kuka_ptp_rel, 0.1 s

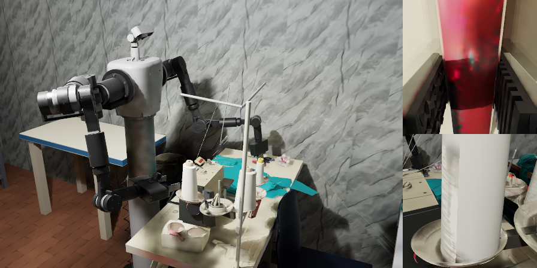R joints 6 30 91 77 -124 -87 17, 418 -507 341, 47 88 -11, 88 -47 0, 79. L joints -113 -96 80 -76 4 88 -147, 581 496 20, 16 -7 -98, 42 91 1, 21. Camera 953 -1610 984, -33 88 -34, 94 35 0

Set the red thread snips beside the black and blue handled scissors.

R: PTP_REL {A1 0.01, A2 0.31, A3 0.16, A4 0.70, A5 0.64, A6 0.78, A7 -0.26}
R: GRIP(80.0)
L: PTP_REL {A1 -0.08, A2 0.02, A3 0.01, A4 0.20, A5 -0.05, A6 -0.05, A7 0.04}
L: GRIP(42.7)
